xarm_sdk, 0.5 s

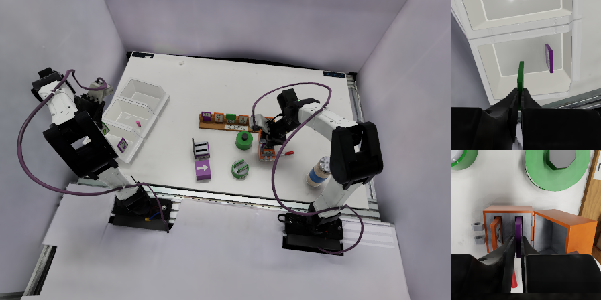R 287 -130 64, -8 52 -85, 99 14 0, 6. L 241 493 151, 36 -15 -92, -38 -93 0, 5. Camera -198 5 891, 47 3 -88, 11 -99 2
right.set_servo_cartesian([287.1, -130.0, 63.9, -179.9, -31.5, 98.2])
right.set_gripper_position(56)
left.set_servo_cartesian([240.7, 493.1, 150.9, -179.8, -23.1, -22.3])
left.set_gripper_position(55)

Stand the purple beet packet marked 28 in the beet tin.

right.set_servo_cartesian([281.4, -129.3, 132.6, -177.9, -31.1, 97.2])
right.set_gripper_position(0)
left.set_servo_cartesian([242.6, 495.9, 84.9, -179.1, -23.3, -22.6])
left.set_gripper_position(0)
